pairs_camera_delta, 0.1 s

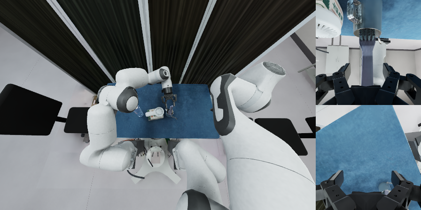R 376 -4 594, -1 36 93, -48 82 -32, 85. L 109 6 777, 17 99 3, 98 -17 7, 58. Camera 884, 0 -35 -94

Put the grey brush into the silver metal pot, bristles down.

R: position x=+0 y=+0 z=+0 grip=+1 | L: position x=-6 y=-42 z=-9 rotation rx=-0.4 ry=+0.0 rz=+0.3 grip=-1
